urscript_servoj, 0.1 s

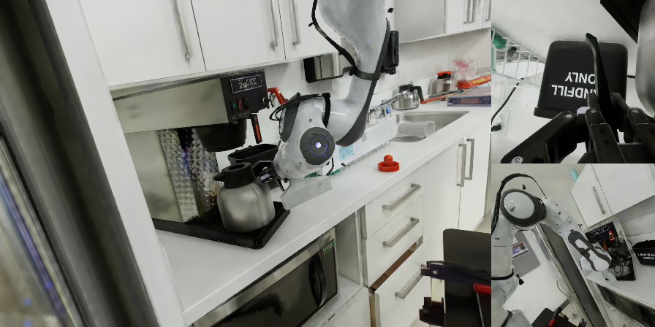R joints -43 34 18 -121 -152 137 146, 605 -325 129, 65 -61 -46, 63 77 -13, 16. Camera 222 349 418, 56 -78 -29, -83 -53 -18
servoj([-0.7473, 0.5867, 0.3120, -2.1197, -2.6547, 2.3908, 2.5534])
rq_move(207)

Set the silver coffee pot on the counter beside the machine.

servoj([-0.7542, 0.5153, 0.3279, -2.1528, -2.6610, 2.3962, 2.5776])
rq_move(255)
